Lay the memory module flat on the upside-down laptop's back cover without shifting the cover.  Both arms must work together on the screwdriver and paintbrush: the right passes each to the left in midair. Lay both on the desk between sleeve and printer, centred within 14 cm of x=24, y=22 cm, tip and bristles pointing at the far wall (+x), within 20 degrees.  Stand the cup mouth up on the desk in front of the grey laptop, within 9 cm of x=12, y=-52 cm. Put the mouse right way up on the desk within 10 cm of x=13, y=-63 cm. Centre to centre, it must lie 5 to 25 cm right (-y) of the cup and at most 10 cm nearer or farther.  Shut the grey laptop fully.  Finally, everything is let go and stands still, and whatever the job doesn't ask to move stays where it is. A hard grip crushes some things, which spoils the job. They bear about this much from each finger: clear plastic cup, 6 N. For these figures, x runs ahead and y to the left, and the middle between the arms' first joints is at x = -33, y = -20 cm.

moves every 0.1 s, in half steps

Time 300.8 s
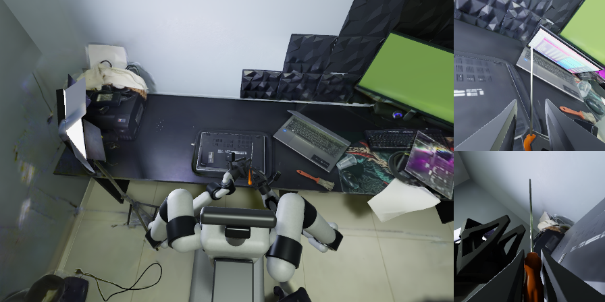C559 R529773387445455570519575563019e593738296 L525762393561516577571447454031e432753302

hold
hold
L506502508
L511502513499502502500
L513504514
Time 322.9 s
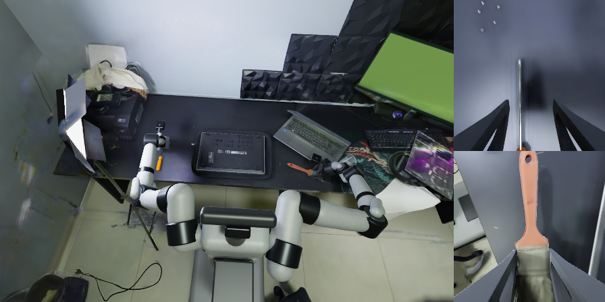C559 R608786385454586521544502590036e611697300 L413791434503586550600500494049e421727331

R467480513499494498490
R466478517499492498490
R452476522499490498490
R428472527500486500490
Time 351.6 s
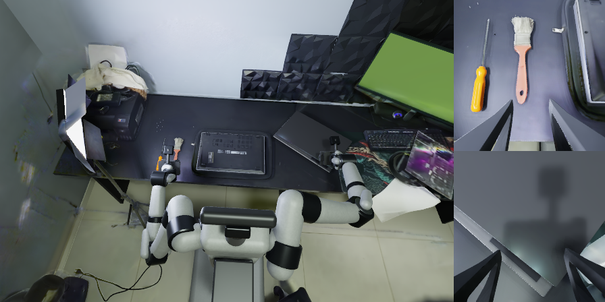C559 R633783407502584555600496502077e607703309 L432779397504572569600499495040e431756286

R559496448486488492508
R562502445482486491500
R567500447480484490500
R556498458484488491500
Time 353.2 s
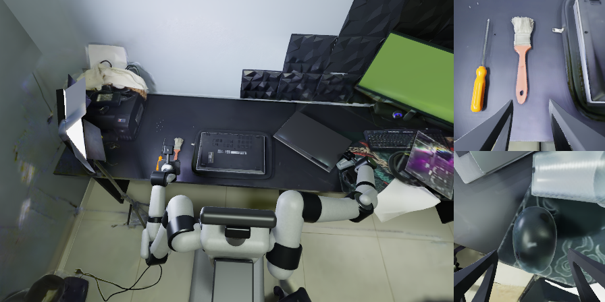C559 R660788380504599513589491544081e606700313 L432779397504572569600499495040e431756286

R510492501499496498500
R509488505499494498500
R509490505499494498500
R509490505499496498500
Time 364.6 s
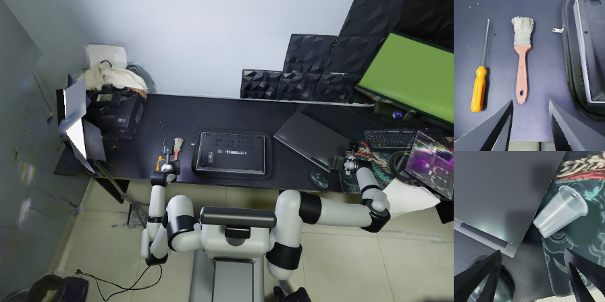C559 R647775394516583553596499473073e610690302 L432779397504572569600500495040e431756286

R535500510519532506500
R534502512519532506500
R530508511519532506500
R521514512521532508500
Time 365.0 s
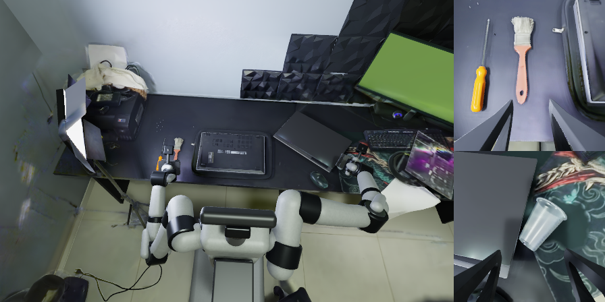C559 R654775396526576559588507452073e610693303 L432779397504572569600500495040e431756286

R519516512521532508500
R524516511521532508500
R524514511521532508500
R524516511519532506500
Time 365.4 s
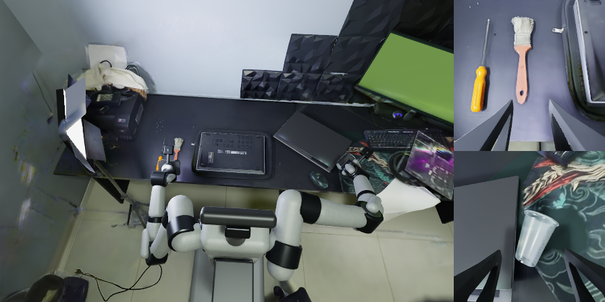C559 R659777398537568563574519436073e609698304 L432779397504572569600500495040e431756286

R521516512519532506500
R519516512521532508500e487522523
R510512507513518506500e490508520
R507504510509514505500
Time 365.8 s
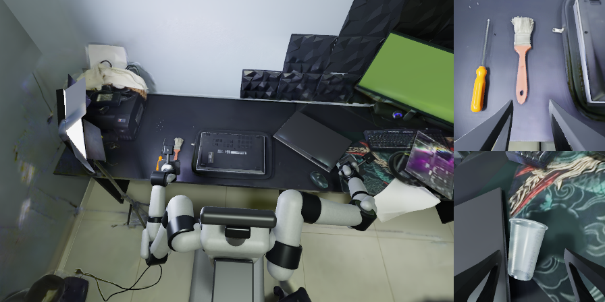C559 R663781398546564562561528426073e607703307 L432779397504572569600500495040e431756286

R511494520515518504500
R513500514515518504500
R507506506510512503500
R506510502505512504500
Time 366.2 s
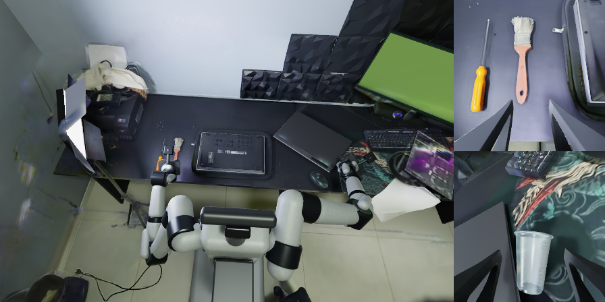C559 R665780401551559562553536423073e606705309 L432779397504572569600500495040e431756286

R508508502507514504500e491504518
R508506507510514503500e488504519
R507500512510510503500
R501496517510506503500
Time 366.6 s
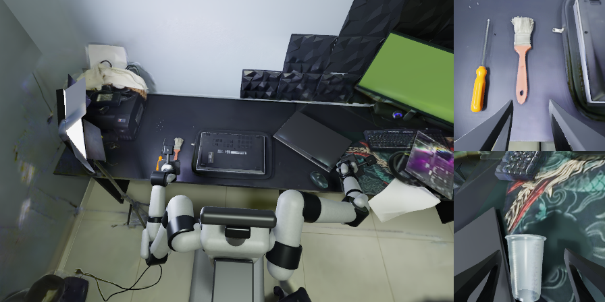C559 R667782400556558559545539420073e605707311 L432779397504572569600500495040e431756286

R501494513506502502500
R500496508
R500496508
R498496508
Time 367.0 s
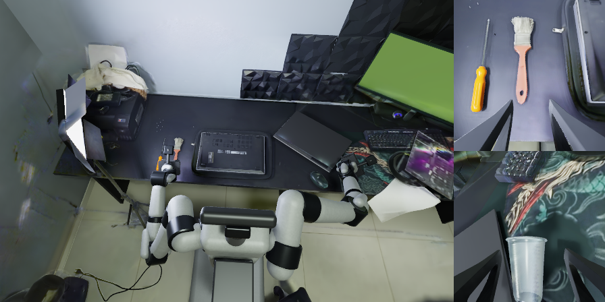C559 R667782400556558559544540420073e604707311 L432779397504572569600500495040e431756286

R498496508
R496496505
R499498504
R499500502
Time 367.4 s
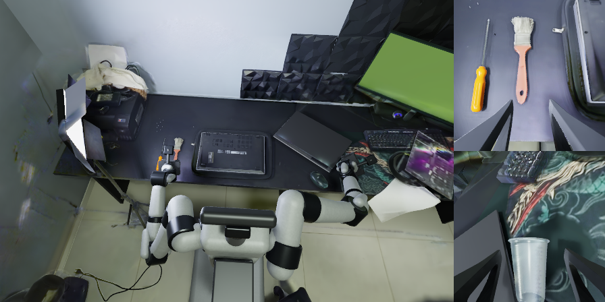C559 R667782401556557560544541420073e604707312 L432779397504572569600500495040e431756286

hold
hold
hold
R497520512500500500493
R494536521500500500493
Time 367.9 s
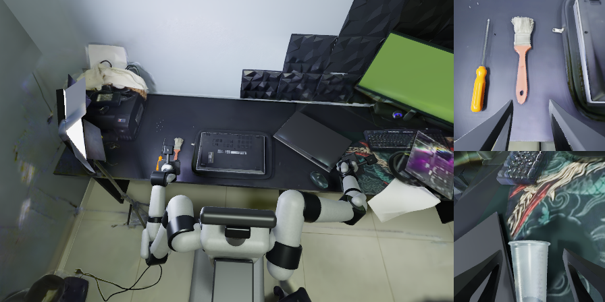C559 R668783402557557560544541420068e603709313 L432779397504572569600500495040e431756286

R484536520
R480534519
R491524516
R495524509
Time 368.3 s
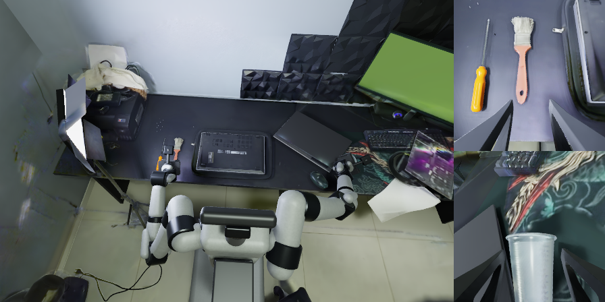C559 R666789405556557560544541420066e598714319 L432779397504572569600500495040e431756286

R488522511e473504536
R490520512e473500536
R494508513
R492508512
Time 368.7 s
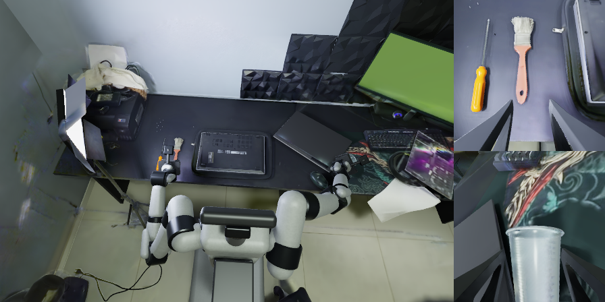C559 R665792407556557560544542420066e594715325 L432779397504572569600500495040e431756286

R494512505
R495514503
R494512505e475502528
R494510505e478500525
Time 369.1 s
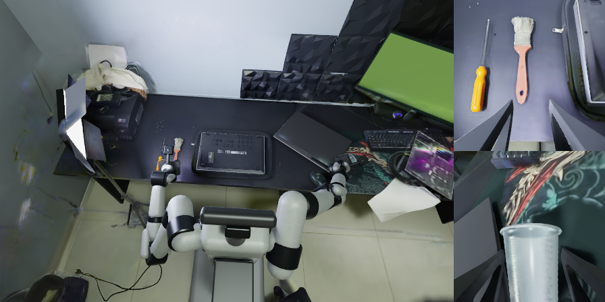C559 R665794407556557560544541420066e591716328 L432779397504572569600500495040e431756286

R491504508
R492502506
hold
R501502496
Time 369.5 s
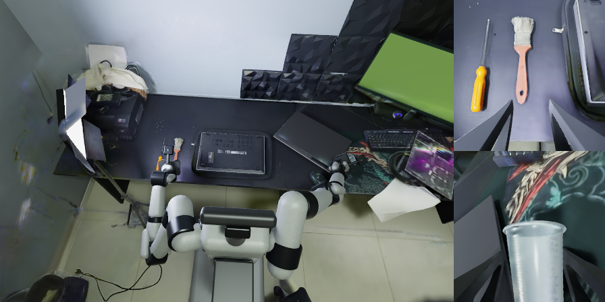C559 R664794408556557561544542420066e589716330 L432779397504572569600500495040e431756286

hold
R502500499500500500491
R502500499500500500491
hold
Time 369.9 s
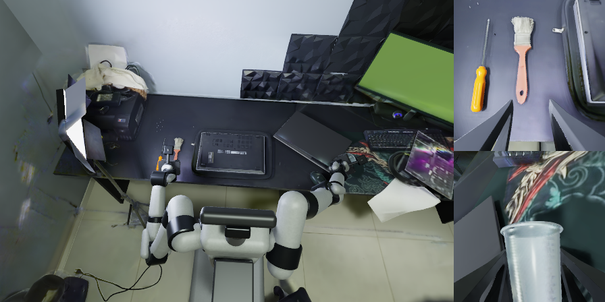C559 R665794408556557561544542420059e589716330 L432779397504572569600500495040e431756286

hold
hold
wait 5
R504496501501494498500e506502493
R518480503503482490500e521500477
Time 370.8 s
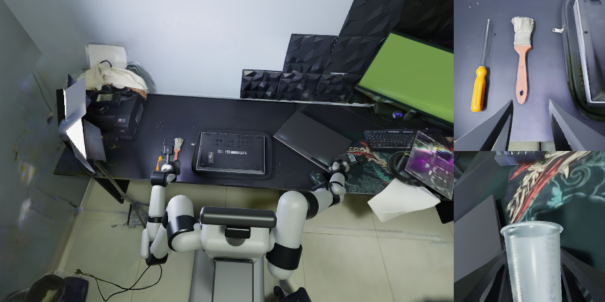C559 R664794409554556563547542423059e591716328 L432779397504572569600500495040e431756286

R532458503504464480500e542498454
R538440497502450471500e557488433
R528438483496440470500e562478422
R502450471489434472500e561468420
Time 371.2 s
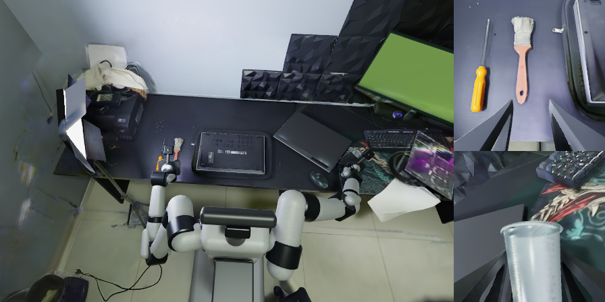C559 R667783410534547581580532448059e601713316 L432779397504572569600500495040e431756286

R475464466484432477500e551462423
R455480460480436482500e540458434
R458494457483450487500e528462452
R476496468488470492500e517472471
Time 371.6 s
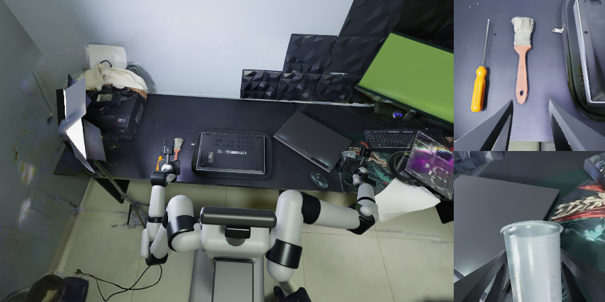C559 R658779404505554584597518482059e608707305 L432779397504572569600500495040e431756286

R492500483495488496500e508488488
R497500495
hold
R501494502
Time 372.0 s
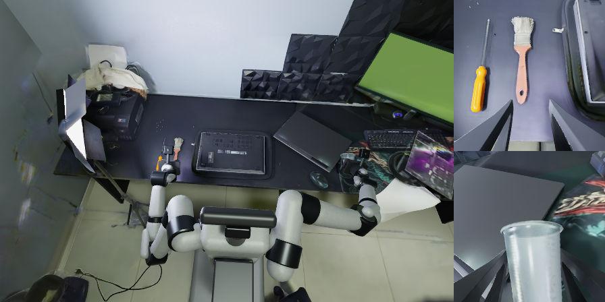C559 R657780402502556583597517485059e609706303 L432779397504572569600500495040e431756286

R504494501
R504494501
R504494501
R504494501
R502496501
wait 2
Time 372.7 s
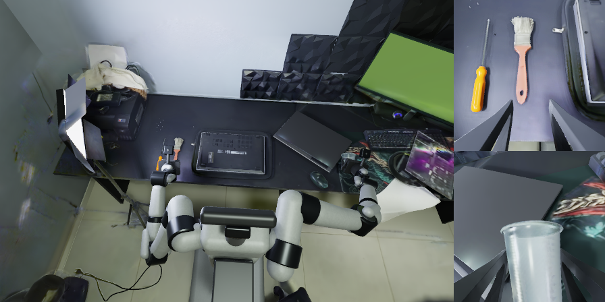C559 R657780402503556583597517486059e609705303 L432779397504572569600500495040e431756286

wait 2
R476498497499494498500
R452494494497486495500
R440490491498482493500
R442492483498482491500
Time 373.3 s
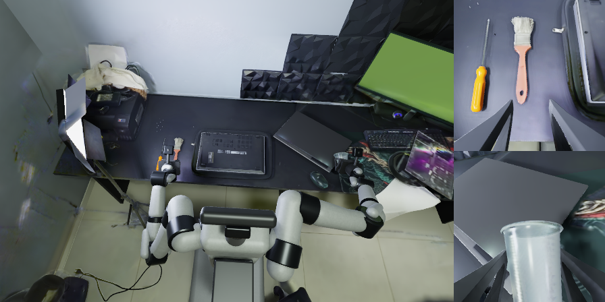C559 R646778402494556582599514498059e610700300 L432779397504572569600500495040e431756286

R439492482496480493500
R466496488497490495500
R465496490498490493500
R449496489498484491500
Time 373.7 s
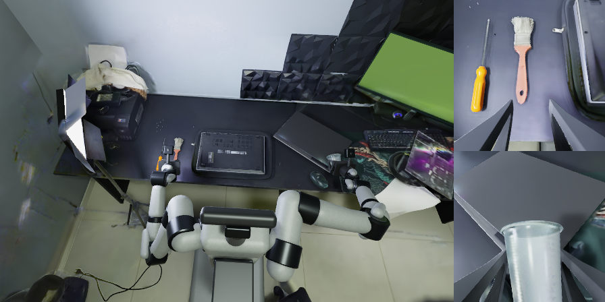C559 R635778399487558580599511508059e611695297 L432779397504572569600500495040e431756286

R429498488498478493500
R458494494500488494500
R462496493498488491500
R446500491498484491500
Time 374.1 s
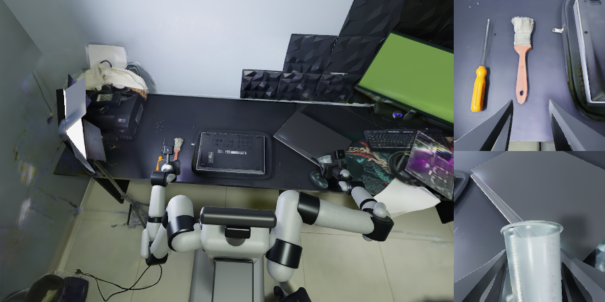C559 R624778396479560577598507521059e611691296 L432779397504572569600500495040e431756286

R428504490498480493500
R456502495499488496500
R464510496500492494500
R454520493500490492500
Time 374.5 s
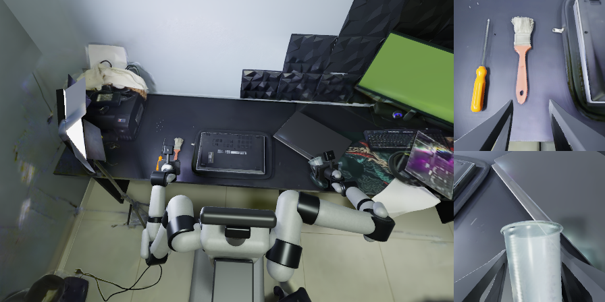C559 R613780395474562574595504531059e611691295 L432779397504572569600500495040e431756286

R432530489499486496500
R436534492499488496500
R442536493499490498500
R450532494498492499500
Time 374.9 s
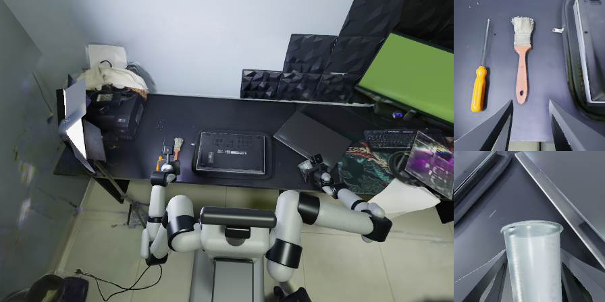C559 R601785393468563571592502539059e611693296 L432779397504572569600500495040e431756286

R460528495499494498500
R468524495
R474522495498498499500
R479520494
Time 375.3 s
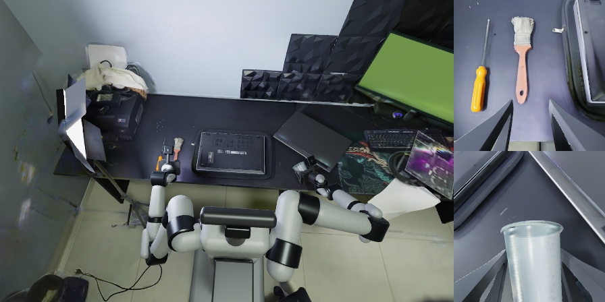C559 R596788392467563570591501542059e611696296 L432779397504572569600500495040e431756286

R487514496499498498500
R487514496
R486512498
R486512498498500499500
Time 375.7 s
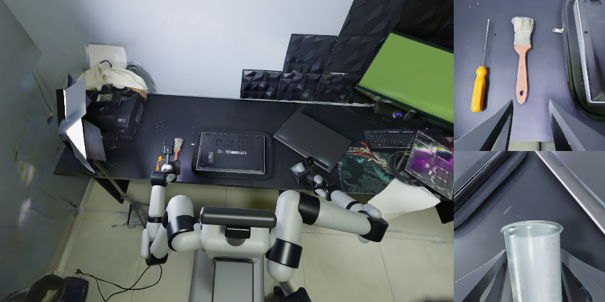C559 R593790392466563570590500543059e611697296 L432779397504572569600500495040e431756286

R487514496
R488512497499498498500
R488514497
R490510497
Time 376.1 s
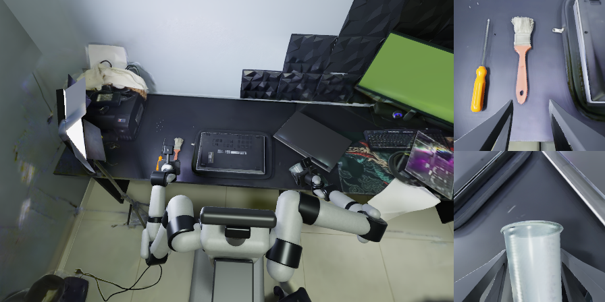C559 R592791392465563570589500545059e611698296 L432779397504572569600500495040e431756286

R494508498
R499508498
R499506498
R498506499
R500506500
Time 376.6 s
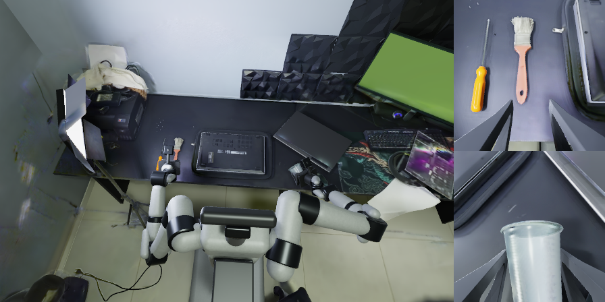C559 R591791391466563569590500544059e611698297 L432779397504572569600500495040e431756286

R498506499
hold
hold
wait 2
R502504501
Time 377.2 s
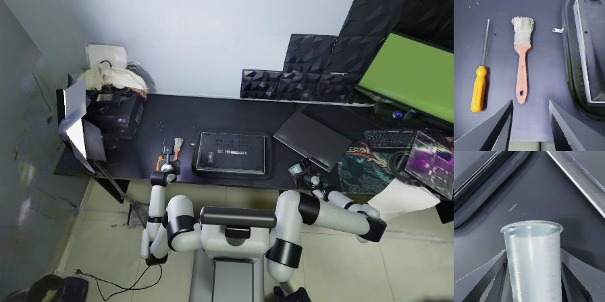C559 R591792391466564569590500544059e611699297 L432779397504572569600500495040e431756286

R502508501
R500512500
R504512499
R504508501
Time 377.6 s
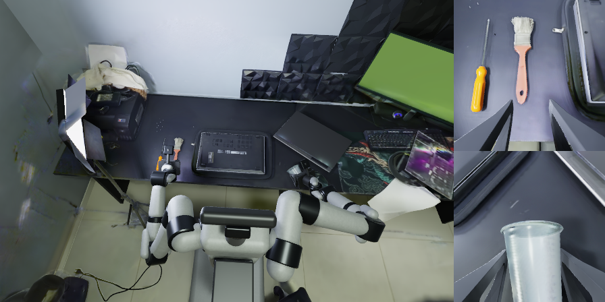C559 R590794391466564569590501545059e610701297 L432779397504572569600500495040e431756286

R504504501
R503500503
R503498503
R506498502
R504500501
R504498501
R504500501
hold
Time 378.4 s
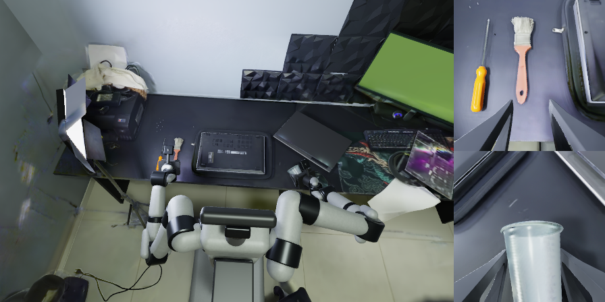C559 R591795391466564569590500544059e610701297 L432779397504572569600500495040e431756286

hold
hold
hold
R499498502500500500513
R500498500500500500513
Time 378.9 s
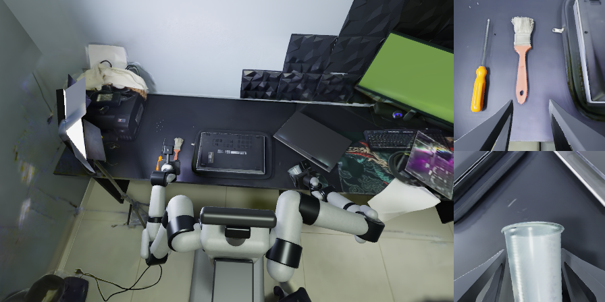C559 R591795391466564569590500544067e610701297 L432779397504572569600500495040e431756286

R500498500500500500508
hold
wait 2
R500500500496500499500
R500500500492500498500
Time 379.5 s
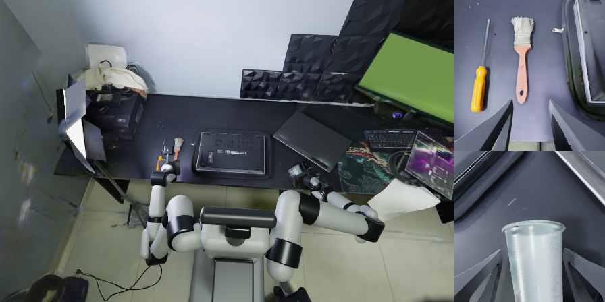C559 R591795391467565568590500544071e610701297 L432779397504572569600500495040e431756286

R500502500483500493500
R498498501478500489500
R494496505473500486500
R493498504467500484500
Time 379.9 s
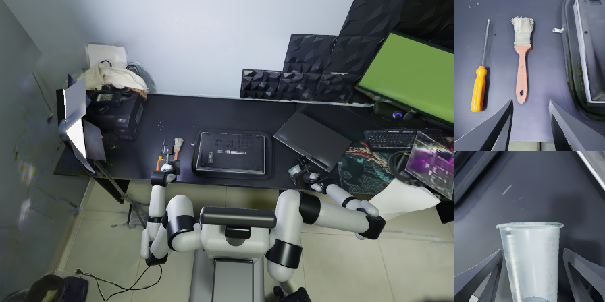C559 R593796390473579555590500544071e610699299 L432779397504572569600500495040e431756286

R493498504465500484500
R492494506467498484500
R492496506467498484500
R498498506468500482500
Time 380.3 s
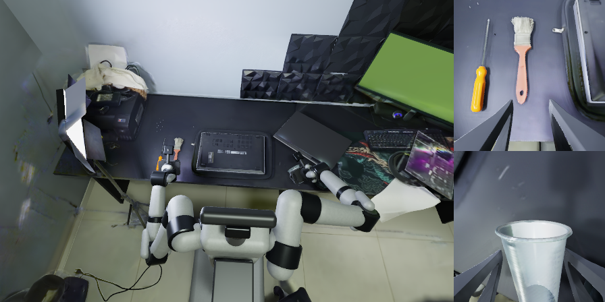C559 R592797389485593532590500544071e607700306 L432779397504572569600500495040e431756286

R494496507467500484500
R491496508467498484500
R492496506469498485500
R490498505470500487500
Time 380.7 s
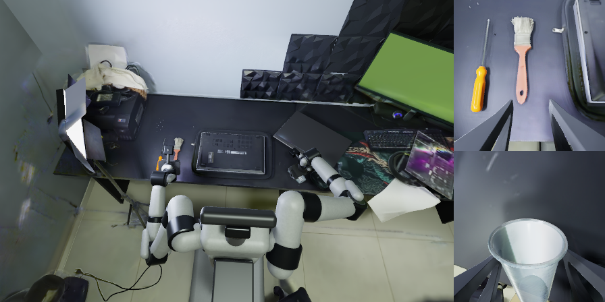C559 R593796390497599510590499544071e603703316 L432779397504572569600500495040e431756286

R489500501483500495500
R489500503
R497500495
R500502494
R499502496
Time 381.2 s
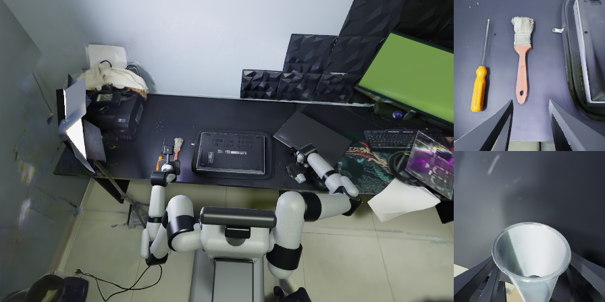C559 R592796390498600506590499544071e600704319 L432779397504572569600500495040e431756286

R499502496
hold
hold
hold
R501500498500500500487
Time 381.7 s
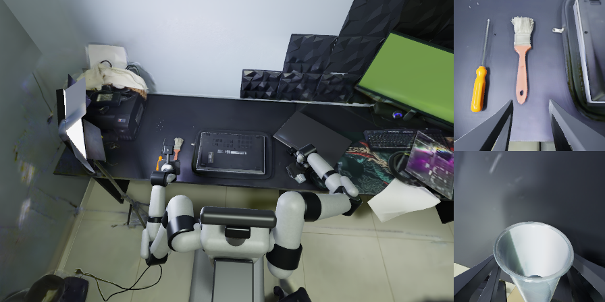C559 R592796390497600506590500544068e600704319 L432779397504572569600500495040e431756286

R501500498500500500487
R501500498500500500493
hold
hold
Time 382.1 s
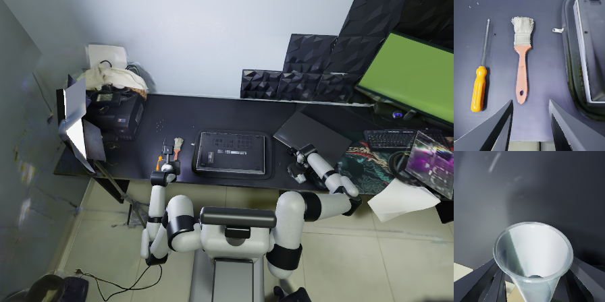C559 R592796390498600505590500544061e600704319 L432779397504572569600500495040e431756286

hold
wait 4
R500480500502500501500
R498460501506500502500
R501448502519500507500
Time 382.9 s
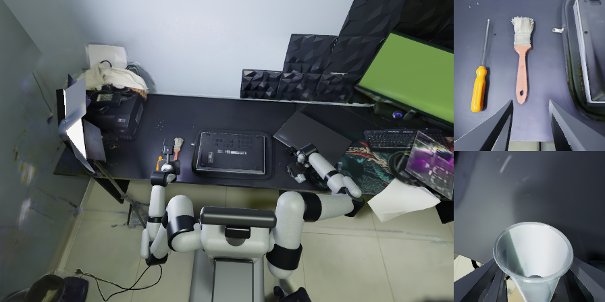C559 R590792389495600508589501545061e602701316 L432779397504572569600500495040e431756286

R503444505528502512500
R510458503533504514500
R507474498533502514500
R504484495533502516500
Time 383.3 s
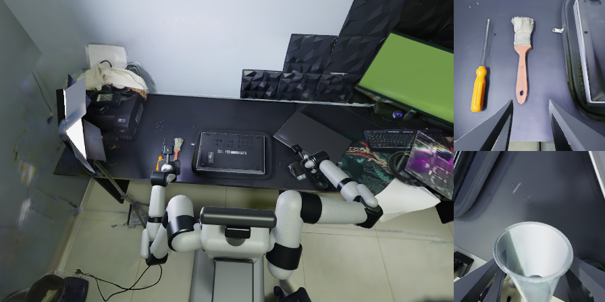C559 R589783390484594531589501545061e608693306 L432779397504572569600500495040e431756286

R502486499535502516500
R504490499535502514500
R502496494533502516500
R498498493532502518500
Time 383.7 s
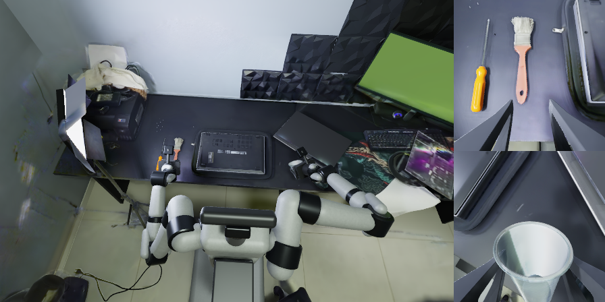C559 R588780391473579554589500545061e610688298 L432779397504572569600500495040e431756286

R499496496533502516500
R497498495535502516500
R495500494535502516500
R498506493533502516500
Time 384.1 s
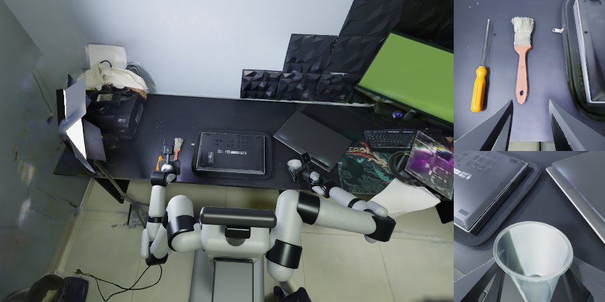C559 R585779391463559572589501545061e611690295 L432779397504572569600500495040e431756286

R503508497533502516500
R501512496533502516500
R490518497534500518500
R486520498530500517500
